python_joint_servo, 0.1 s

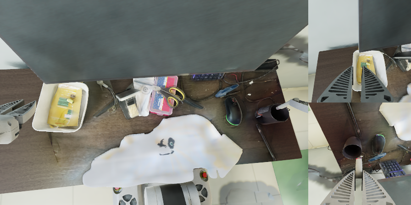R joints -92 -88 24 -109 -51 49 41, 527 -402 196, 55 3 -84, 11 99 11, 19. L joints -78 83 162 -100 -95 39 1, 588 438 205, 57 -12 -81, -19 -98 1, 25. Camera 398 158 772, 28 -14 -95, -11 -99 11
right.servo_j([-1.612, -1.540, 0.426, -1.908, -0.892, 0.859, 0.723])
right.gripper.move(0.019)
left.servo_j([-1.366, 1.446, 2.830, -1.741, -1.660, 0.684, 0.021])
left.gripper.move(0.025)

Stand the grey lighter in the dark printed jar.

right.servo_j([-1.583, -1.544, 0.412, -1.907, -0.941, 0.889, 0.692])
right.gripper.move(0.011)
left.gripper.move(0.026)
